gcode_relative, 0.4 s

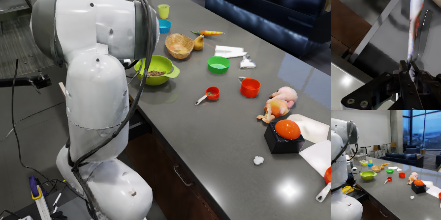R 219 464 64, 1 0 -100, -57 82 -1, 10. Camera -50 -331 786, 40 60 -69, 83 -56 0

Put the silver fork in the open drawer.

G91 G1 X-0.4 Y3.2 Z-73.8 A0.1 B0.1 C-0.1 S0.0
